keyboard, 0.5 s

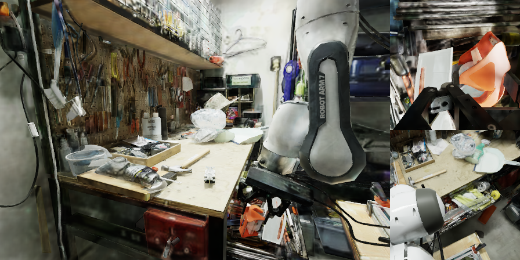R 170 347 505, -22 96 15, -90 -26 35, 60. Camera 252, 0 17 99, 100 1 0

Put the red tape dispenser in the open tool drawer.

> f9 x40
